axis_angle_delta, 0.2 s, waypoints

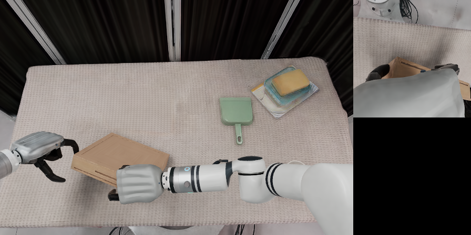R 299 124 182, 2 26 -97, -10 96 26, 87, tips 7 73 138, 2 149 146, -7 86 89, -22 89 75, -39 89 66. L 356 302 188, -40 -41 -82, 92 -15 -37, 72, tips -31 80 133, -24 141 147, -5 80 81, 14 85 86, 29 89 67. Camera 212 4 871, 39 1 -92, 0 -100 -1

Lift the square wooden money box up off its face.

right position: 1.2 -1.3 1.9; rotation: 0.98 0.09 0.16 2.5; gripper: 8.4; thumb: 0.0 0.0 0.0; index: 0.0 0.0 0.0
left position: 0.1 -2.9 1.3; rotation: -0.68 0.34 -0.65 3.0; gripper: 6.9; thumb: 0.0 0.0 0.0; index: 0.0 0.0 0.0
